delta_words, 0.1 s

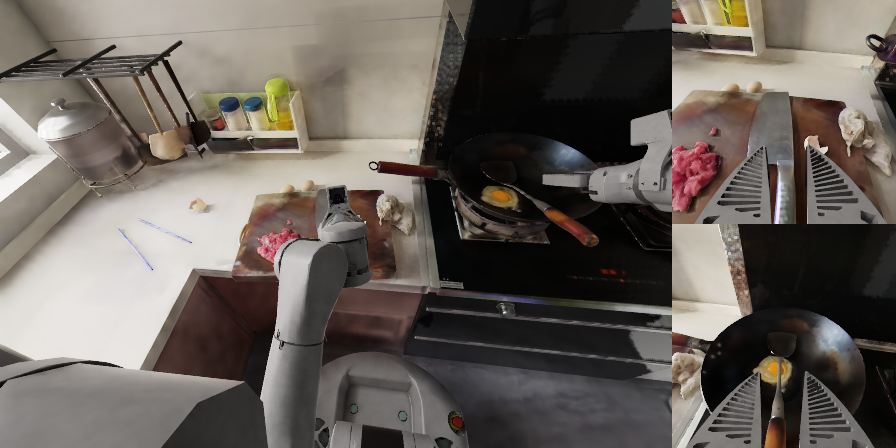R 444 415 438, -1 64 77, 100 -2 3, 53. L -37 549 465, -7 67 74, 99 -1 10, 49. Base. Head 9 50. Camera 663, -7 77 64, 100 9 0

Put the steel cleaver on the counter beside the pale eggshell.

R left 3 up 14 near 26 tipaway 3 tipleft 1 open 2 L up 1 tipaway 0 close 1 B500500499 E500499
